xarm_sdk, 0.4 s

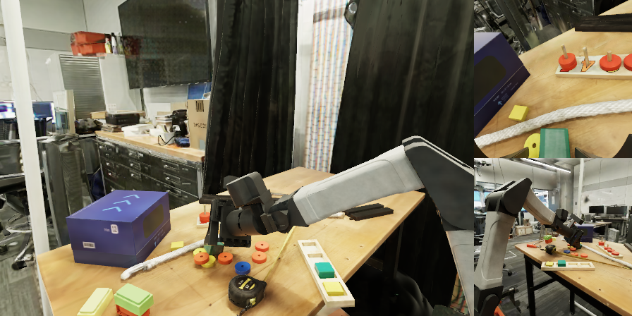R 532 126 37, 90 -10 -43, -27 -90 -35, 56. Camera 67 476 393, 72 -66 -23, -68 -73 -2
arm.set_servo_cartesian([532.2, 125.9, 36.7, -141.2, -56.3, -50.3])
arm.set_gripper_position(640)

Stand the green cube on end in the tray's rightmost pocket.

arm.set_servo_cartesian([539.6, 124.4, 28.8, -143.0, -56.2, -49.3])
arm.set_gripper_position(643)
